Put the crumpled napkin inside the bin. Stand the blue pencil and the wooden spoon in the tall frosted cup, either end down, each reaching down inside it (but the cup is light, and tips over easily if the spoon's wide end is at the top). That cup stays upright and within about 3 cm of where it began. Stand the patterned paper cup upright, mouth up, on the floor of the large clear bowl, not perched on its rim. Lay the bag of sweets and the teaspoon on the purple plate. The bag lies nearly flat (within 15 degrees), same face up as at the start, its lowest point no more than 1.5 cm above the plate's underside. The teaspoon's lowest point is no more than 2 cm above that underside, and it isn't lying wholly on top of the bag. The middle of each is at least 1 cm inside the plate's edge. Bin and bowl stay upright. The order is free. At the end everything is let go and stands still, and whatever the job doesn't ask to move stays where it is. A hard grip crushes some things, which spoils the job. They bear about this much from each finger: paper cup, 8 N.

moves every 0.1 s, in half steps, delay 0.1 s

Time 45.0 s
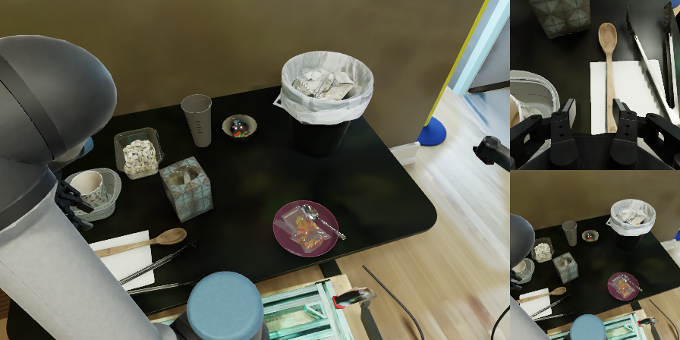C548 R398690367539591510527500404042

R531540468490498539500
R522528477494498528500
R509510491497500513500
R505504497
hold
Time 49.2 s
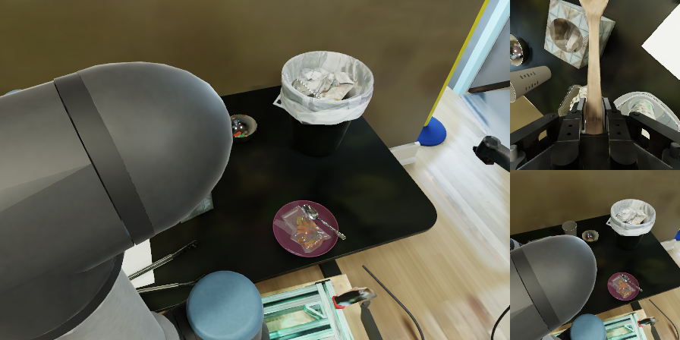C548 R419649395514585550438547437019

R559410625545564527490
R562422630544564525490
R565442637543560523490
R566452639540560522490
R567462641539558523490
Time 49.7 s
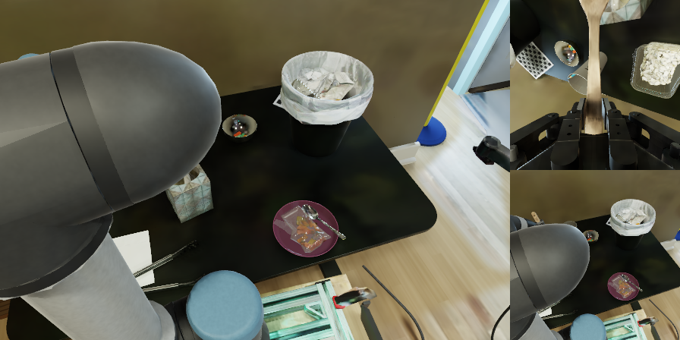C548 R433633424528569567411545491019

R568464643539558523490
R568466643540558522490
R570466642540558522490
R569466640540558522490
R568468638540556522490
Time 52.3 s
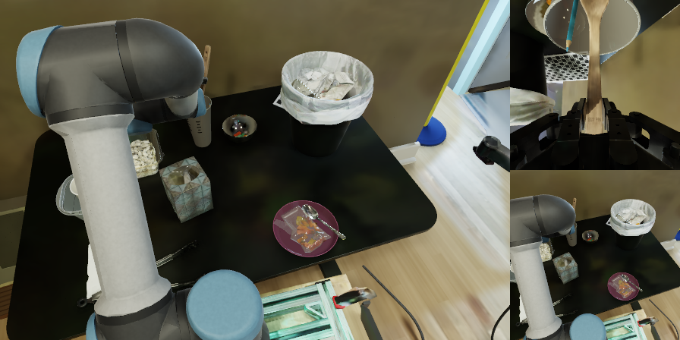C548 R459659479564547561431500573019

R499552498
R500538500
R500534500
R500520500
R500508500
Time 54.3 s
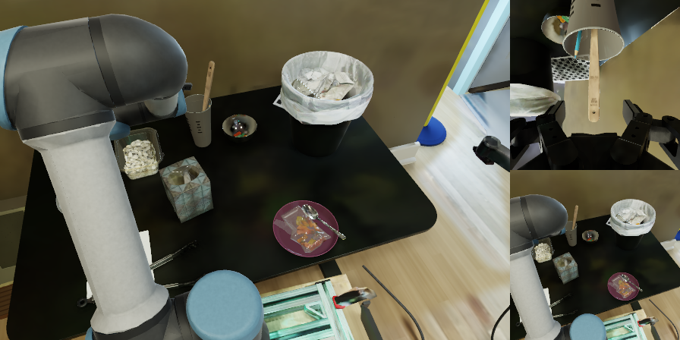C548 R447648467564547560431501573080

R493486495500500500505
R499496498
hold
hold
hold
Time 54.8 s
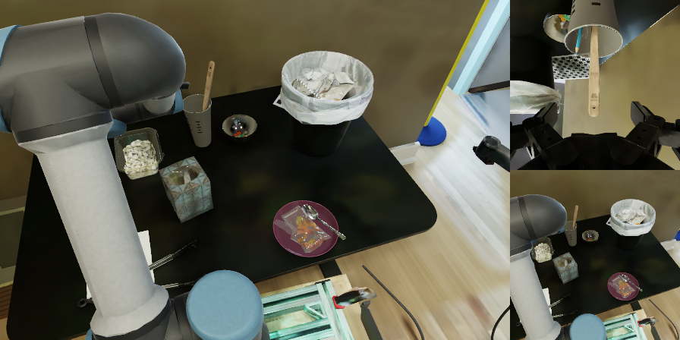C548 R446647466564547560431501573085

hold
hold
hold
hold
hold
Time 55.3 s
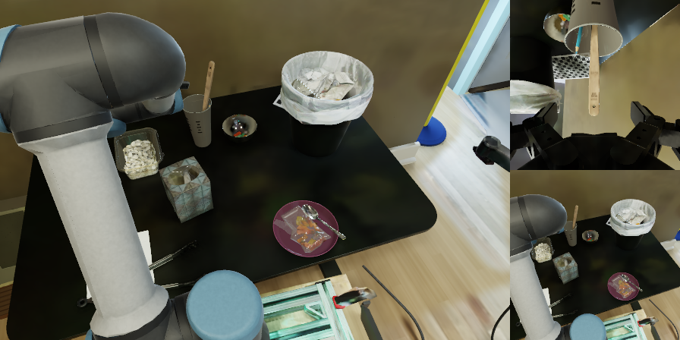C548 R446647466564547561431501573085

hold
hold
hold
hold
hold
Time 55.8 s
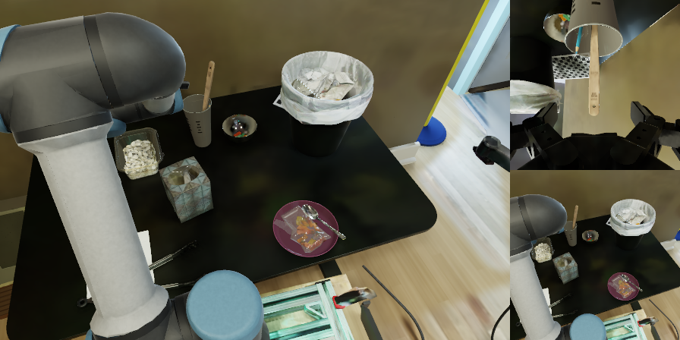C548 R446646466564547561431501573085

done
